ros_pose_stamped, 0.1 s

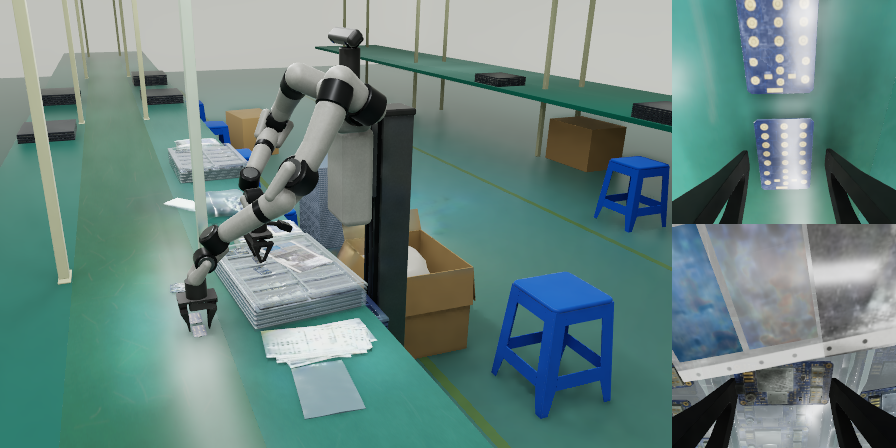R 290 -108 82, 0 0 -100, -10 99 0, 59. L 515 156 18, 0 0 -100, -100 0 0, 49. Base. Camera 647 1681 853, -30 -89 -34, -95 32 0
right_pose: {position: {x: 0.2901, y: -0.1079, z: 0.0823}, orientation: {x: -0.053, y: 0.999, z: -0.001, w: 0.000}}
right_gripper: {position: 0.0594}
left_pose: {position: {x: 0.5153, y: 0.1559, z: 0.0178}, orientation: {x: -0.708, y: 0.706, z: 0.001, w: 0.002}}
left_gripper: {position: 0.0489}
base: {forward: 0.0000, left: 0.0000, turn_left: 0.000}

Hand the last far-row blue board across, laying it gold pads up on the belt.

right_pose: {position: {x: 0.2947, y: -0.1076, z: 0.0897}, orientation: {x: -0.050, y: 0.999, z: -0.001, w: -0.005}}
right_gripper: {position: 0.0536}
left_pose: {position: {x: 0.5130, y: 0.1487, z: 0.0317}, orientation: {x: -0.708, y: 0.707, z: -0.013, w: -0.009}}
left_gripper: {position: 0.0497}
base: {forward: -0.0002, left: -0.0002, turn_left: 0.000}
